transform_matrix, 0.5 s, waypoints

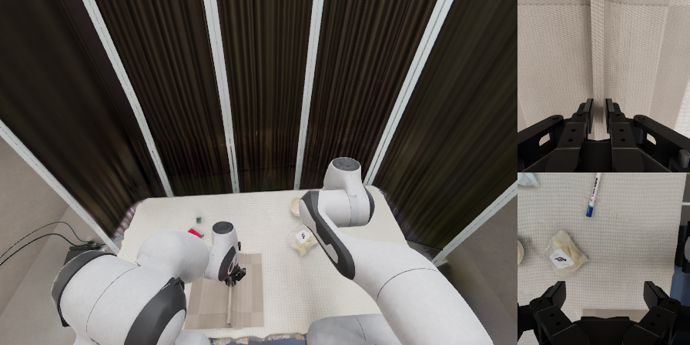R 332 -257 319, 0 0 -100, -100 2 0, 85. L 268 108 79, -17 3 -98, -4 -100 -3, 14. Camera -109 -19 1086, 70 -2 -71, -6 -100 -4
right matrix: -0.016 -1.000 -0.004 0.332 -1.000 0.016 0.002 -0.257 -0.002 0.004 -1.000 0.319; gripper: 0.085
left matrix: 0.984 -0.040 -0.171 0.268 -0.035 -0.999 0.033 0.108 -0.172 -0.027 -0.985 0.079; gripper: 0.014

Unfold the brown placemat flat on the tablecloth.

left matrix: 0.982 -0.003 -0.190 0.270 -0.003 -1.000 0.000 0.068 -0.190 0.001 -0.982 0.049; gripper: 0.000
